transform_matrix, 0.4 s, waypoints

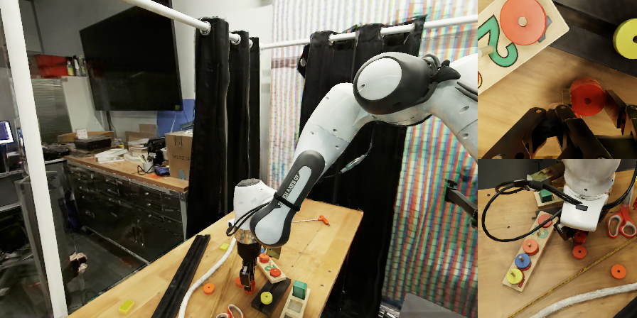R 575 29 28, -1 0 -100, -50 86 0, 35. Camera 138 476 597, 70 -67 -24, -69 -72 -3
matrix: -0.865 -0.502 -0.006 0.575 -0.502 0.865 -0.004 0.029 0.007 0.000 -1.000 0.028; gripper: 0.035

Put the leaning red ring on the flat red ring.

matrix: -0.865 -0.501 -0.006 0.573 -0.501 0.865 -0.001 0.030 0.006 0.002 -1.000 0.028; gripper: 0.053
